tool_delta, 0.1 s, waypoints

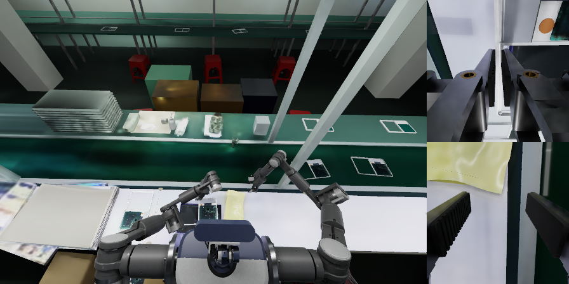R 258 1142 530, -25 97 1, 3 0 100, 57. L -102 1180 467, -29 96 -2, 3 -1 -100, 6. Camera 1263, 1 77 63, 100 -1 0

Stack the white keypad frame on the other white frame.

R500501499500501500501 L437468530491501476494
